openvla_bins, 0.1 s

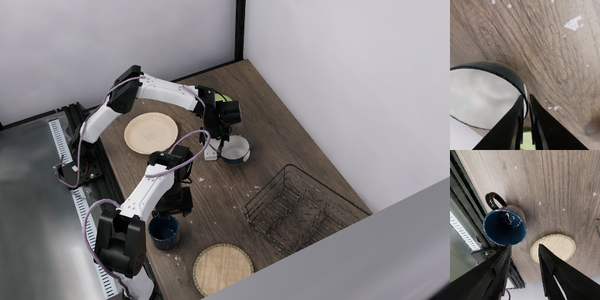R -143 189 1231, 0 63 78, 98 -16 13, 39. L -23 -4 1493, 14 61 78, -99 5 14, 7. Camera 1232, 0 -61 -79

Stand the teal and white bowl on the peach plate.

128 128 128 128 128 128 115 130 120 118 128 131 126 0
